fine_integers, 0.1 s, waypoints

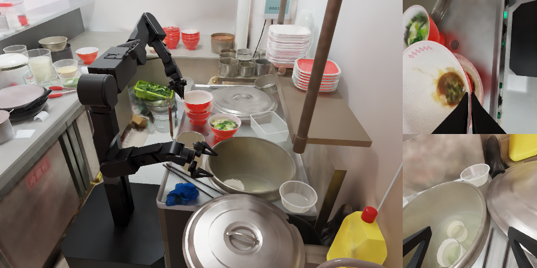R 446 -233 148, 94 0 -33, -10 -95 -30, 99. L 227 319 160, 41 -44 -80, -90 -8 -42, 4. Camera 500 -1114 903, -9 82 -56, 99 11 0
44647,-23269,14790,-23863,3861,-16947,9911,22689,31947,15985,20725,-21149,9940,384

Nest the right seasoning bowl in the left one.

44647,-23269,14790,-23863,3861,-16947,9911,22385,32115,12177,20823,-20883,9551,0
